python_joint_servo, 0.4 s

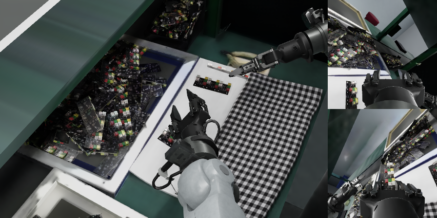R joints 64 -46 -140 121 80 -12 -19, 330 -170 158, 72 63 -31, 19 -60 -77, 39. L joints 34 -33 45 -112 -93 -8 -1, 403 -21 170, 58 -77 -27, -39 -55 74, 53. Camera 149 550 889, 30 -56 -77, -88 -47 0
right.servo_j([1.120, -0.810, -2.451, 2.105, 1.389, -0.207, -0.336])
right.gripper.move(0.039)
left.servo_j([0.590, -0.584, 0.785, -1.952, -1.618, -0.141, -0.023])
left.gripper.move(0.053)

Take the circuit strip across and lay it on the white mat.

right.servo_j([1.180, -0.776, -2.521, 2.179, 1.196, -0.201, -0.074])
right.gripper.move(0.000)
left.servo_j([0.483, -0.555, 0.777, -1.936, -1.472, 0.063, -0.146])
left.gripper.move(0.054)
